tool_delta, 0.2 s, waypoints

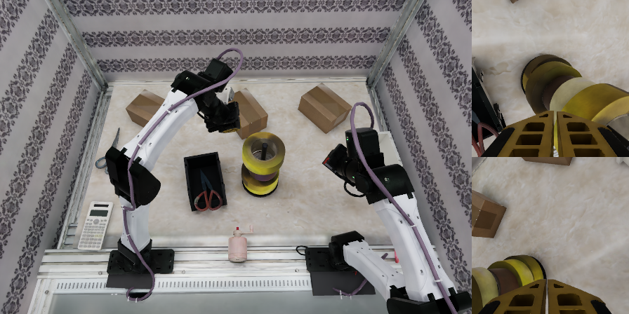R 266 721 398, -6 77 64, 78 43 -45, 0. L -12 721 508, 44 89 11, 90 -44 0, 0. Camera 961, -1 87 49, 100 1 0

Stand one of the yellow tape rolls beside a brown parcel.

R500500500499500499500 L444524477496492475500
